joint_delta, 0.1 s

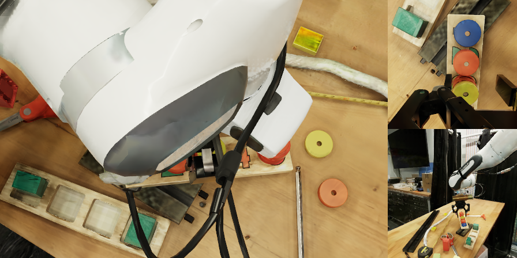R joints 14 18 -19 -111 8 120 33, 573 -34 74, -15 2 -99, 66 74 -8, 54. Camera 461 -134 677, 20 17 -96, 64 -76 0

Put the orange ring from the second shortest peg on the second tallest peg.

R519468496440477543535499
